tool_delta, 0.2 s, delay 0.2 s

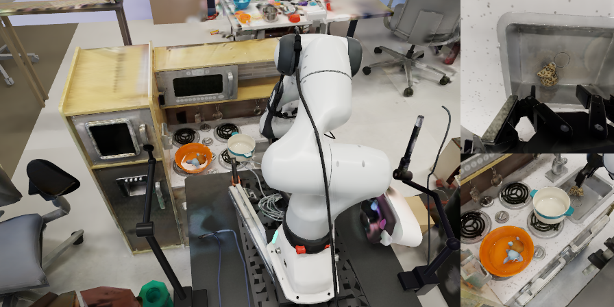R 232 1065 1028, 0 98 18, -97 4 -22, 70. Camera 1169, 0 74 67, 100 0 0

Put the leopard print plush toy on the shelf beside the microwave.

R493498512499498498501
